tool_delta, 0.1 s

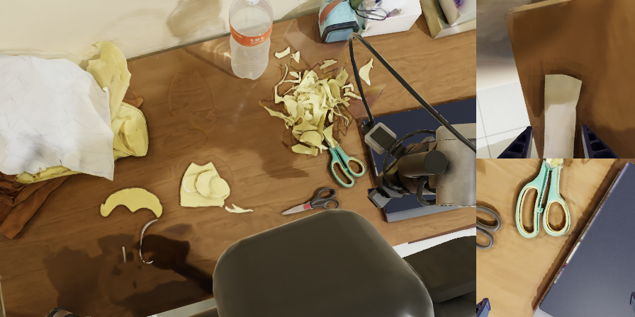R 303 1040 160, -14 98 15, 72 0 70, 102. L -395 1160 -172, -48 88 -2, -5 0 100, 38. Camera 1183, 0 98 18, 100 0 0

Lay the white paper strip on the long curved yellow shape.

R500500500500500500501 L500501502500500501499
